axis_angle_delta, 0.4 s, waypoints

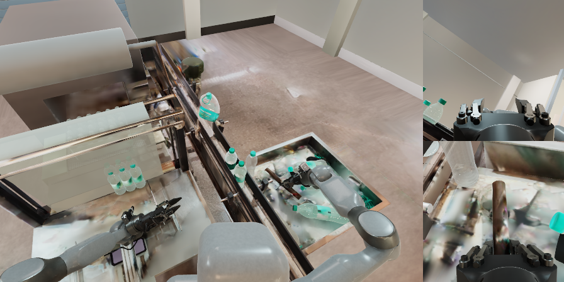R 622 -409 135, 41 32 -86, 62 -78 0, 29. L 370 143 396, 27 -86 43, -87 -3 49, 58. Camera -73 16 1231, 69 -1 -72, -2 -100 0

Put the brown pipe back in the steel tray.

right position: -0.2 0.4 -2.5; rotation: -0.48 0.88 0.02 1.6; gripper: 0.0
left position: 0.0 0.0 0.0; gripper: 5.9
